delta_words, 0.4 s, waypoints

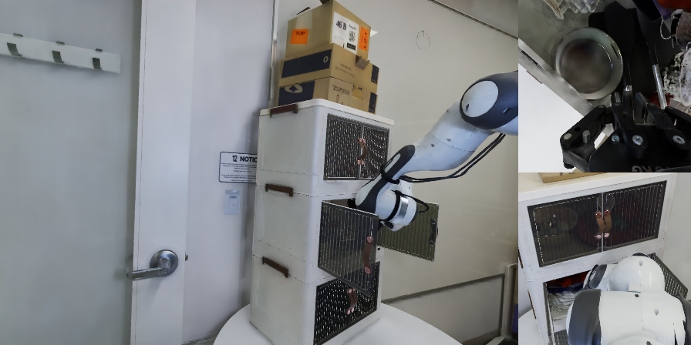R 414 313 994, -19 86 47, 12 -45 88, 28. Camera 628, 0 4 100, 100 -5 0

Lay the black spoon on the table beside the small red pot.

R down 2 away 2 tipaway 0 open 1
